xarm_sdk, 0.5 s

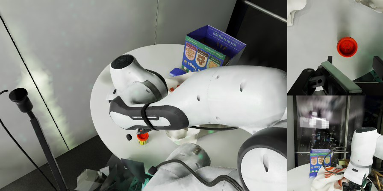R 219 210 132, 8 -14 -99, -54 -84 8, 71. Camera -213 -4 868, 60 28 -75, 44 -90 2
arm.set_servo_cartesian([218.5, 209.5, 132.1, 175.5, -8.3, -32.3])
arm.set_gripper_position(686)

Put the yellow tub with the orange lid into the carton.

arm.set_servo_cartesian([224.1, 202.1, 71.3, 176.2, -8.0, -32.4])
arm.set_gripper_position(694)
